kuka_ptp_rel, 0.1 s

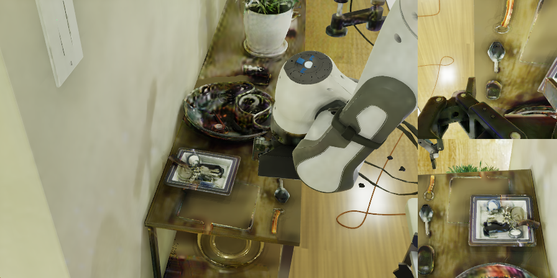R joints 44 25 -65 -149 7 169 64, 412 -258 138, 2 -38 -93, 100 4 0, 80. Camera 448 501 803, 13 -77 -62, -99 -17 0

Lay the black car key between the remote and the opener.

PTP_REL {A1 -0.07, A2 -0.04, A3 0.03, A4 0.00, A5 -0.16, A6 0.01, A7 0.12}
